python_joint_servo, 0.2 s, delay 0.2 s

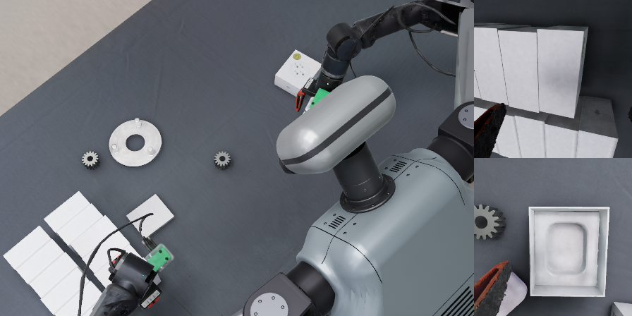R joints 23 122 -57 -4 -68 -47, 331 -238 89, -12 32 -94, 94 33 0, 91. L joints -27 99 -31 29 80 16, 286 367 147, 25 1 -97, -97 -5 -25, 91. Camera -81 399 1390, 32 -28 -90, -66 -75 0
right.servo_j([0.402, 2.133, -0.987, -0.065, -1.178, -0.813])
right.gripper.move(0.091)
left.servo_j([-0.480, 1.722, -0.537, 0.510, 1.394, 0.280])
left.gripper.move(0.091)

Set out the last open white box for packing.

right.servo_j([0.372, 2.139, -1.006, -0.088, -1.161, -0.825])
right.gripper.move(0.092)
